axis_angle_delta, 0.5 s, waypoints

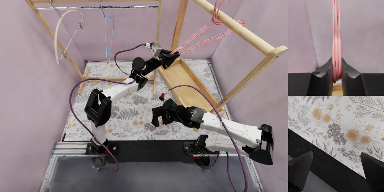R 139 -50 138, 41 51 -76, 41 -85 -34, 93. L 380 -129 410, 29 -84 46, -94 -35 -5, 11. Camera -131 25 852, 52 2 -86, 0 -100 -2

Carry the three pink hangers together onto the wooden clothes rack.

right position: 0.0 0.0 0.0; rotation: 0.40 -0.91 0.06 0.1
left position: 0.2 0.0 -0.4; rotation: 0.43 0.47 0.77 1.3; gripper: 0.0
